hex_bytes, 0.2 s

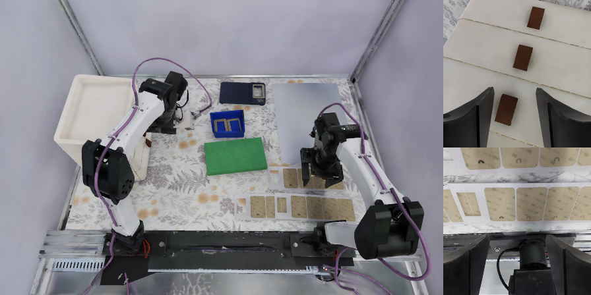R 293 830 354, 0 100 7, 100 0 -7, 67. L -257 763 544, -32 90 28, 1 30 -95, 49. Camera 951, -1 86 51, 100 1 0

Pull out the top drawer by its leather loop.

8008008008008008003ED8017FD806800800800750
